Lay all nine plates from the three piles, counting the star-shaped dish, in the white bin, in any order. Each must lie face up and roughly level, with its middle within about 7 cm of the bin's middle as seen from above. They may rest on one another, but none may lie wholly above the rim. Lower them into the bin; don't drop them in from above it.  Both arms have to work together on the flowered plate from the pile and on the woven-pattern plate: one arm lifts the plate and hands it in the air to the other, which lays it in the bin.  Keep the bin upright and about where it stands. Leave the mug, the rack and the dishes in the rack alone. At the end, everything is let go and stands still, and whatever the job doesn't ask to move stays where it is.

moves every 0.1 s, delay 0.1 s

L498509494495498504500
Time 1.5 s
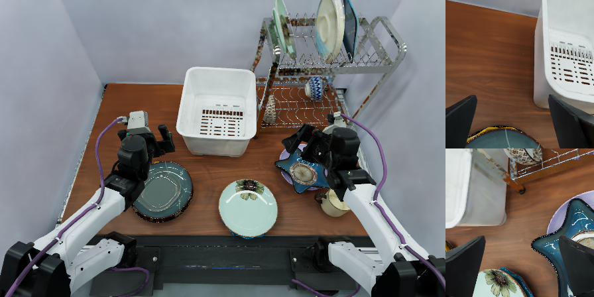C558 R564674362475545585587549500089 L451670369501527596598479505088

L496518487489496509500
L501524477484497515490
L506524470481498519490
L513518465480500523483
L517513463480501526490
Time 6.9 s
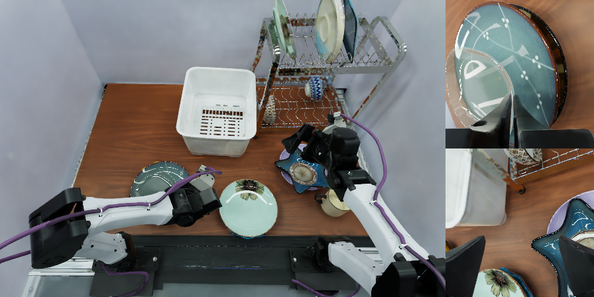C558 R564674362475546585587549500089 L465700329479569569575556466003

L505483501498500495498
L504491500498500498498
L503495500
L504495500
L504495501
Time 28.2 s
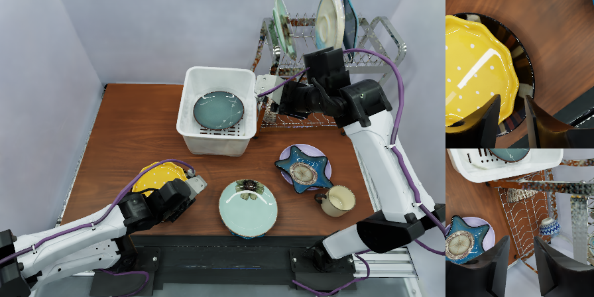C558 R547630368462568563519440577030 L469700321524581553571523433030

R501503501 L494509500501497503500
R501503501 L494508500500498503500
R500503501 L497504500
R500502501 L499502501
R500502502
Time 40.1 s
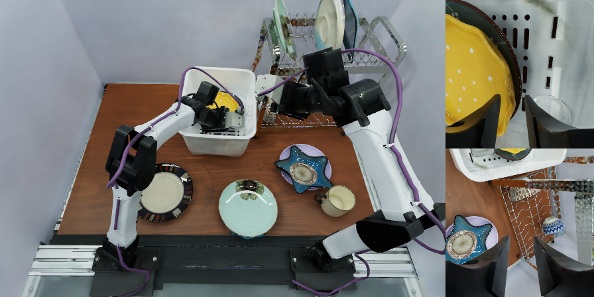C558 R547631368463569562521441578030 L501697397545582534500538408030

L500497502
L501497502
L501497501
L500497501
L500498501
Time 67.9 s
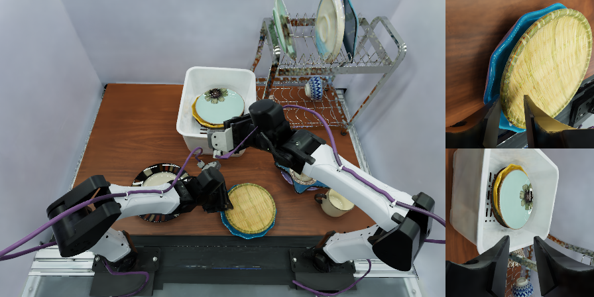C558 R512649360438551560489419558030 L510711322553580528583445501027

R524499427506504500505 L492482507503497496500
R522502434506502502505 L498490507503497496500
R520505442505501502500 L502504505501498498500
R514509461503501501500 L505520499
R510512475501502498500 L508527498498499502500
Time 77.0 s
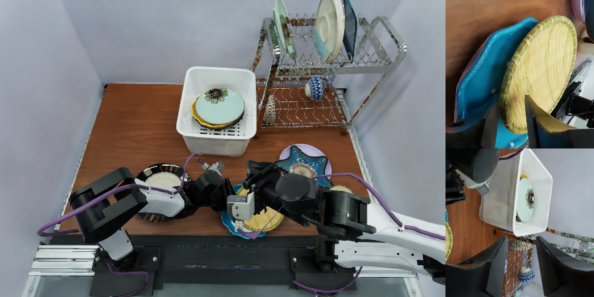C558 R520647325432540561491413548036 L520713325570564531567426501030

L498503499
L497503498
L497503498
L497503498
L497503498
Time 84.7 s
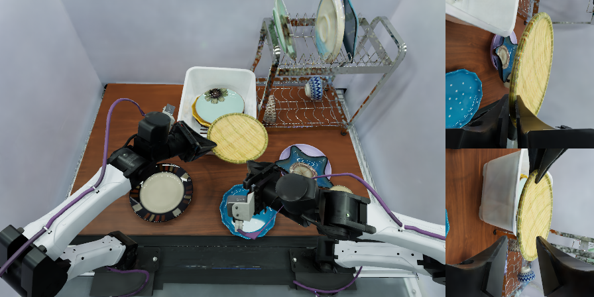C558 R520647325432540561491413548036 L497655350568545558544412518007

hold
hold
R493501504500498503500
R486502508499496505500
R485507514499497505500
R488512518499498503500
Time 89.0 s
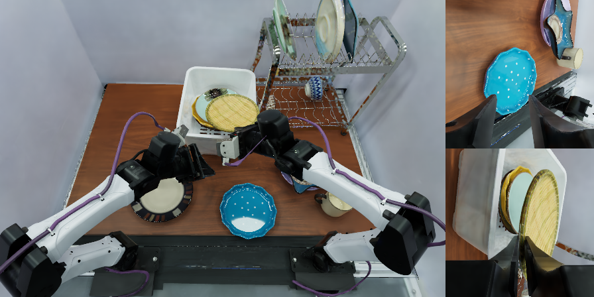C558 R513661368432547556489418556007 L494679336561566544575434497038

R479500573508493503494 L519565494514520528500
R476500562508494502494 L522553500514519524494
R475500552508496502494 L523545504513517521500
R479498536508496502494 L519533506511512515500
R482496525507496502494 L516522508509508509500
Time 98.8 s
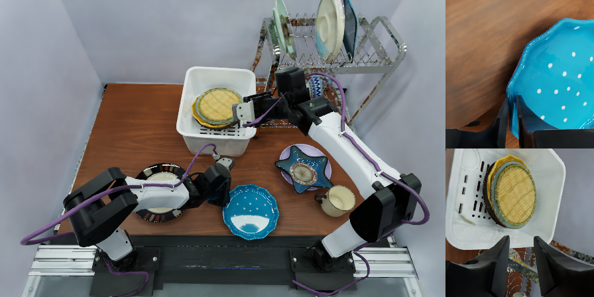C558 R522651380429555544485427566030 L511715331548580537586465463011

L495504499500501504491
L495504499501501504491
L500497497498502497491
L505490494494503490491
L504482495492502483491
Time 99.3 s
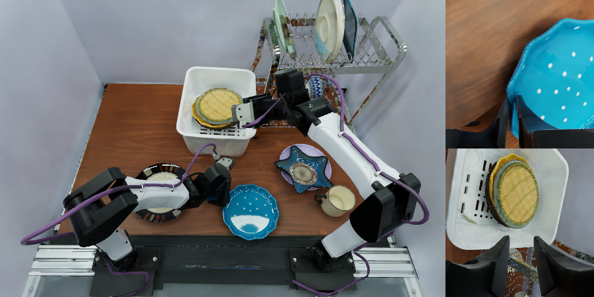C558 R522651380430556544484427567030 L510715331548580537586465463011

L504473495490502476491
L504467497491500473491
L509463500492499471491
L517461503495499473491
L523459506498499474491
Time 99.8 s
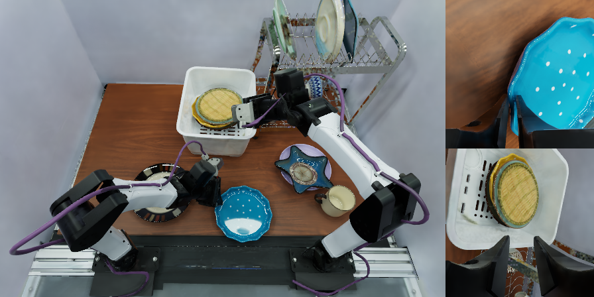C558 R522651380430556544484427567030 L504716328555579527583453469010

L526460508500499476491
L527460509502499478491
L527460510503499479491
L527460511504499479492
L527461511504499479492
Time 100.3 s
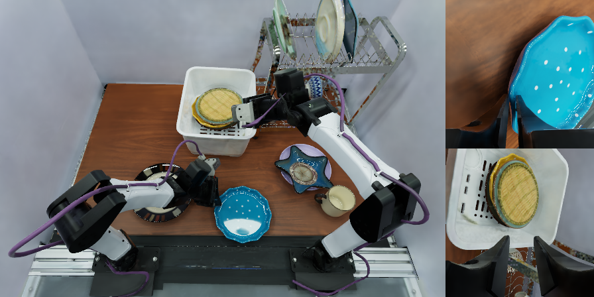C558 R522651380430556544484427567030 L503715327558578524581449471010

L527461511504499479492
L526462511504499480492
L524467511505499483492
L520474510504500486492
L518480509504500489492
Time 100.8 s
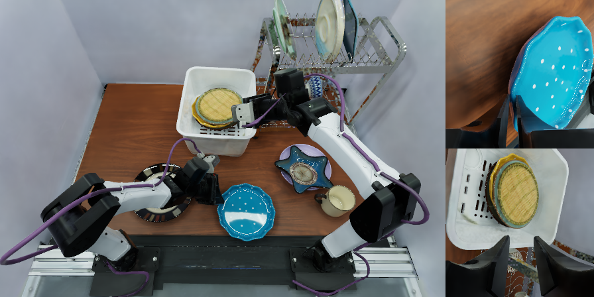C558 R522651380430556544484427567030 L505711328563573525577442473009

L515483508504501491492
L512486508505501493492
L509489507505501495492
L506492506504500497492
L503495505503500499492
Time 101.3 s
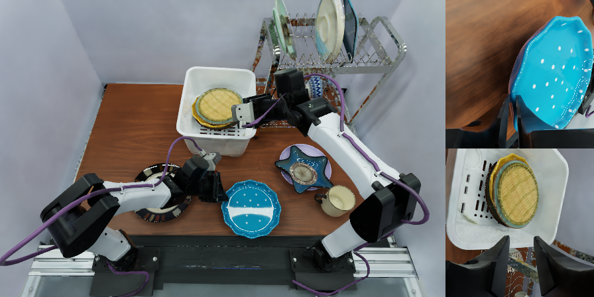C558 R522651380430556544484427567030 L509707329570567526572436472009

L501498503
L501499502
L501499502
L500499502
L500499503
L500499503
L500499502
L500499502
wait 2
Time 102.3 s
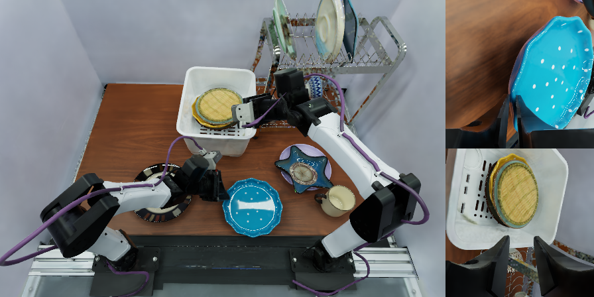C558 R522651380430556544484427567030 L510706330571565527571436471009

hold
L499502500
L499502500
L499501499
L499501500
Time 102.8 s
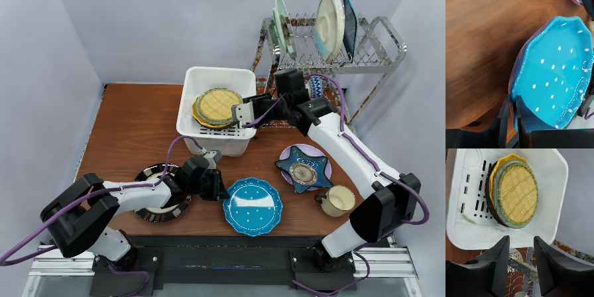C558 R522651380430556544484427567030 L510706330570565528571436470009

L499501499
hold
hold
hold
L492498496496498502492
L484495493492496505492
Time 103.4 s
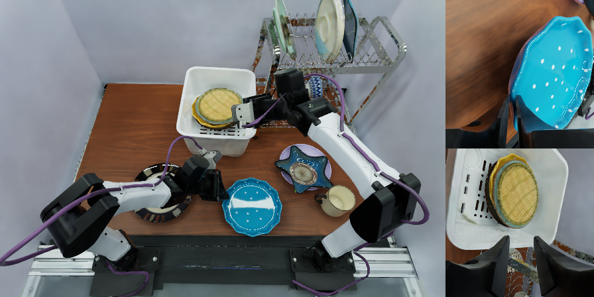C558 R522651380430556544484427567030 L509706330570566527571436471009

L473478497491491504492
L465462504491486503492
L457447513492479500492
L452441518492476499492
L447443518491472499492
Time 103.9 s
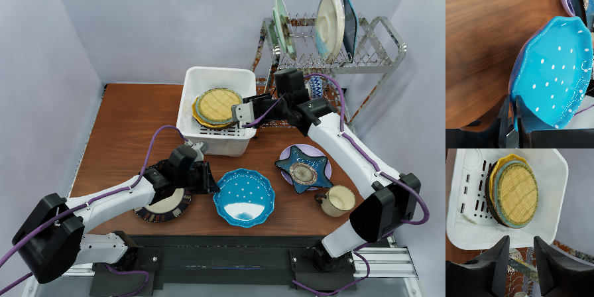C558 R522651380430556544484427567030 L499692333566567534575436482009

L444449517489471500492
L443455518488468501492
L444456520488466500492
L449461526488463501492
L454465531489462501492
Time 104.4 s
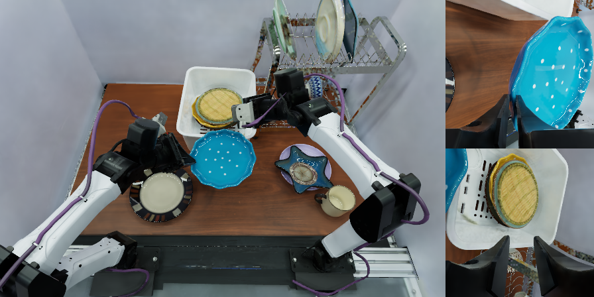C558 R522651380430556544484427567030 L479665344552565556572432512009

L465474542489461502492
L473485554488461502492
L486499570489462504492
L495508580491463505492
L506514584495466505492
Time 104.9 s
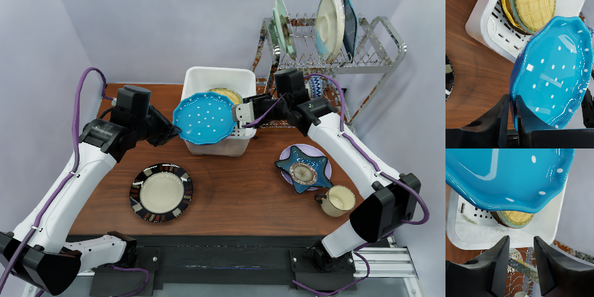C558 R522651380430556544485427567030 L470651362525570567561435545009

L515516584499470505492
L521519577502475504492
L523520572505479504492
L518520561506482504492
L514517554508484504492
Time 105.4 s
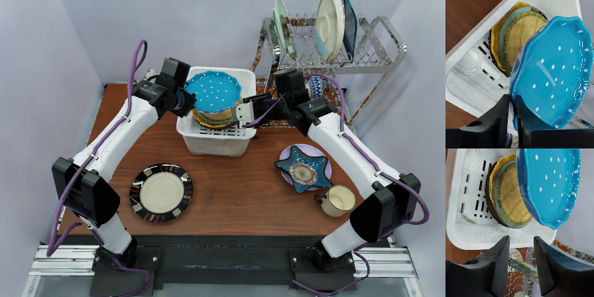C558 R522651380430556544485427567030 L478657388505574567551441562009

L510520543508487503492
L507522536507489503492
L503531527504491505492
L500539520501493506492
L498542515500494507492
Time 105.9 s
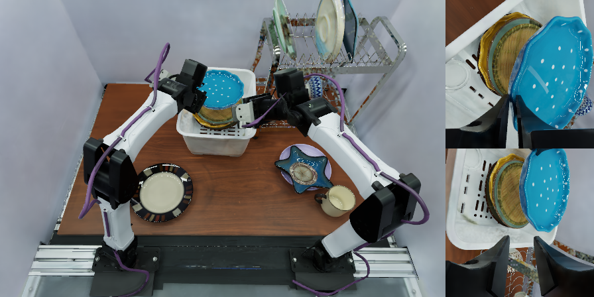C558 R522651380430556544485427567030 L484669400496575566547443567009

L497543511500494507492
L496540509500494507492
L496538508500495506492
L495535507500495506492
L494533505501495506492
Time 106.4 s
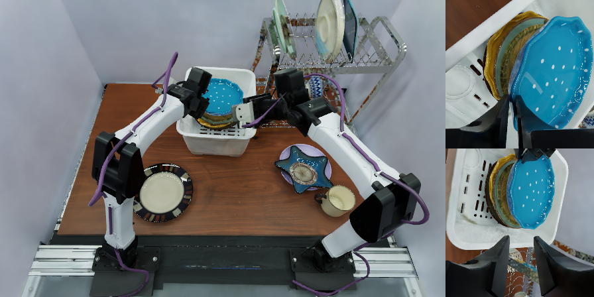C558 R522651380430556544485427567030 L485679402493577564548446569009

L493527504501495505492
L493522505502495505492
L494517505502495505522
L494515506502495505522
L493516504502495505520
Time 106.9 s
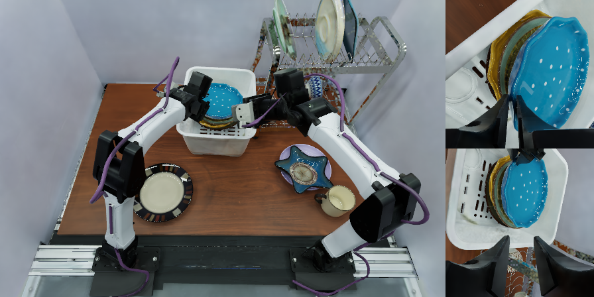C558 R522651380430556544485427567030 L485682403494576565547445569019

L490521498498496507500
L488526492494497509500
L488529488492498509500
L490528487491499508500
L495531485489502505500
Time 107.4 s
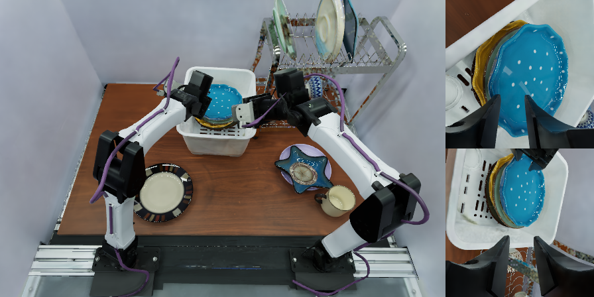C558 R522651380430556544485427567030 L485680406491571570544440567030

L502531485488504502500
L504522488491504500500
L505517491493504499500
L506514492493504498500
L506513492494503498500
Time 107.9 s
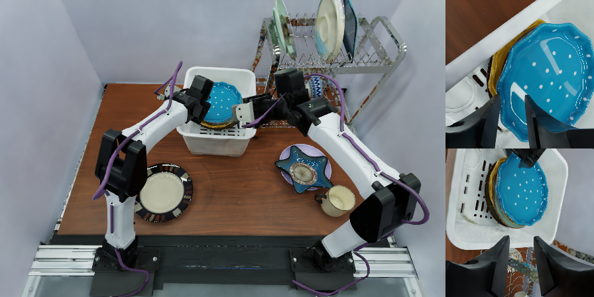C558 R522651380430556544485427567030 L484685404488575565546446570030

L506512493494503498500
L506511493495503498500
L506510494495503498500
L505506496497503498500
L504504497498502498500
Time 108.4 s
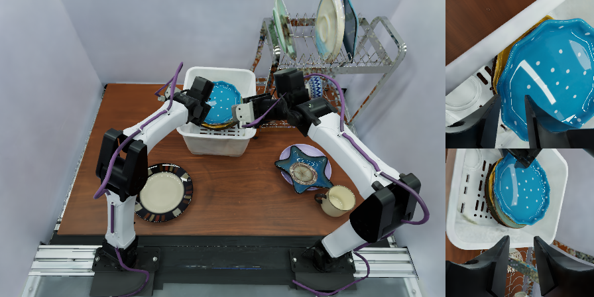C558 R522651380430556544485427567030 L484687403489577563547448572030

L503503498
L501503499
L501503499
hold
hold
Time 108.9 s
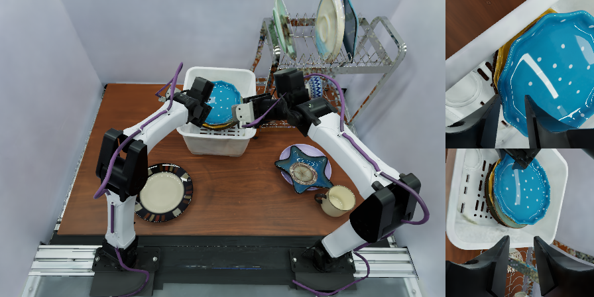C558 R522651380430556544485427567030 L485688402491578562547449572030

hold
R492499495503496502500 L496493497499500501500
R484498490507491503500 L492485492498500502500
R472507475509484504500 L487469493
R464518461510478505500 L485456495503500503500
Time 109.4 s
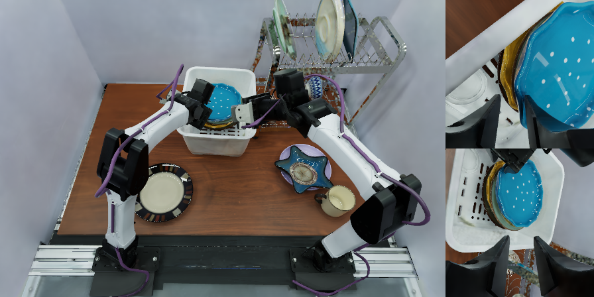C558 R520650379428553544484425564030 L485691400492581558548452573030

R458534452511473504500 L481439494506503505500
R456542451512472505500 L478424493510505507500
R457548454513472505500 L469405487515508510500
R458550457514472505500 L461389484520510511500
R461551459516473506500 L449384483524509513500
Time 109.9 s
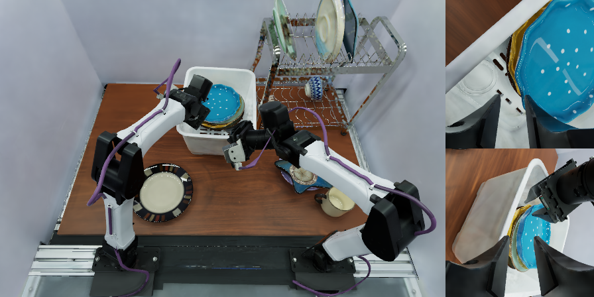C558 R506666361415547524469419550030 L483682395492581558557456570030

R462551459517473507500 L439390480524508516500
R465560457516474507500 L436409479521504517500
R468567455514475505500 L439423480519503517500
R474565454512477505500 L450441484516500514500
R478559455511478505500 L459450487514499512500
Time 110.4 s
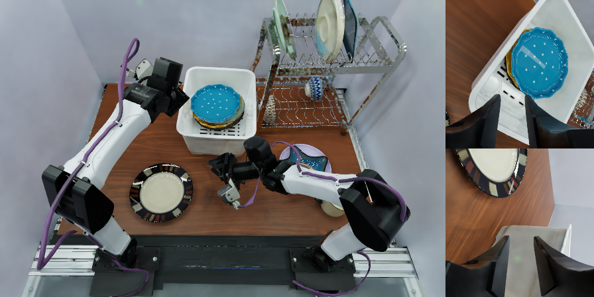C558 R493688344409541503461412527030 L467652388492567574569450552030

R483550461509482504500 L471458493512498508500
R486545466507485503500 L478464498511497505500
R490535475504489502500 L482469500510496504500
R493529482502492501500 L484470500510495503500
R498520489501495500500 L484470500510495502500
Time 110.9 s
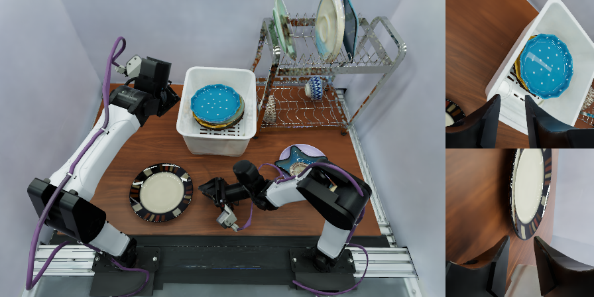C558 R486705331409539488459409512030 L462648385491564576574454548030

R501515492500497499500 L484469501510495502500
R503513492499497498500 L486471501510495501500
R504514492498498498500 L490476501508496500500
R504515491497498497500 L495484502506498500500
R504515491497498497500 L499493503
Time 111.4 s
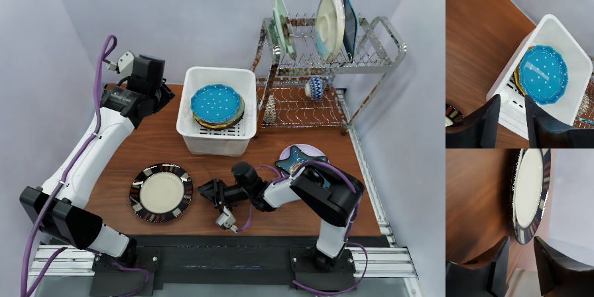C558 R485706331408538488461408509030 L458642385486558580573451548030

R505516491497498497500 L501499503
R505513493497499497500 L502501502
R503508496 L502501501
L502502501
L502502501
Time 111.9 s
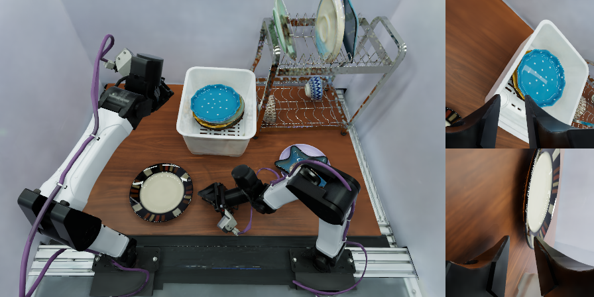C558 R486710329409540485458410511030 L457640385486556581573451547030

L502502501
L502501501
L502501501
L502502501
L502504501
L501504500
L501503500
